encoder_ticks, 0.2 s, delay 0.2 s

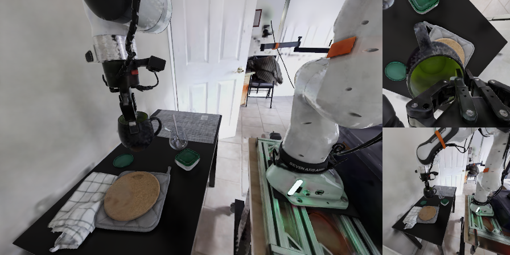R joints 3 -6 8 -130 14 122 -34, 474 140 265, -8 18 -98, -59 78 19, 8. Camera 208 414 479, 28 -80 -54, -95 -30 -4
2083,1983,2143,570,2206,3431,1665,8

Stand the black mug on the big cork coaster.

2134,2134,2194,566,2223,3622,1738,0
